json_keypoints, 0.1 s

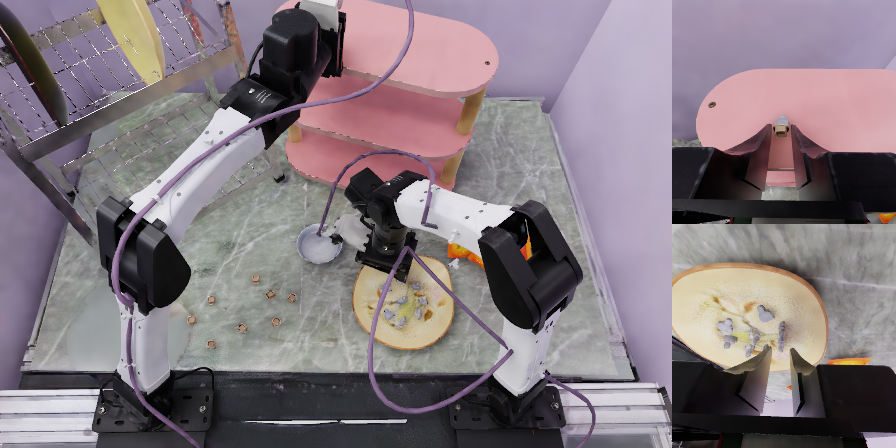R 250 -138 55, 0 -1 -100, 95 -32 0, 24. L 520 -3 385, 94 -33 -10, -33 -94 -1, 26. Camera -174 7 947, 51 -2 -86, -1 -100 1
{"right": {"points": [250.0, -136.8, 174.6, 229.5, -130.6, 54.6, 270.8, -144.7, 54.7]}, "left": {"points": [407.6, 37.2, 397.2, 512.4, -24.4, 385.1, 527.8, 19.1, 385.4]}}

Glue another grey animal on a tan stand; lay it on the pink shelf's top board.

{"right": {"points": [250.0, -136.8, 174.6, 229.7, -130.7, 54.6, 270.7, -144.7, 54.7]}, "left": {"points": [390.2, 44.1, 408.0, 495.0, -17.4, 394.7, 510.3, 26.1, 395.1]}}
